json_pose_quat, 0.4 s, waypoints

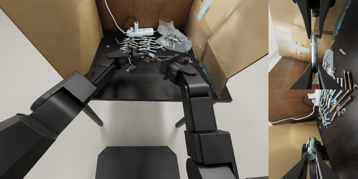R 608 -81 154, 80 55 -24, -25 -6 -97, 15. L 656 -40 139, 20 -98 8, -20 -12 -97, 10. Base. Camera 220 25 555, 50 0 -87, -1 -100 0
{"right": {"position": [0.608, -0.081, 0.154], "rotation": [0.560, -0.679, 0.397, -0.261], "gripper": 0.015}, "left": {"position": [0.656, -0.040, 0.139], "rotation": [0.007, 0.143, -0.663, 0.734], "gripper": 0.010}, "base": [0.000, 0.000, 0.000]}

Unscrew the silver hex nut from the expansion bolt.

{"right": {"position": [0.605, -0.081, 0.147], "rotation": [0.388, -0.793, 0.068, -0.465], "gripper": 0.000}, "left": {"position": [0.655, -0.039, 0.135], "rotation": [0.010, 0.149, -0.665, 0.732], "gripper": 0.000}}
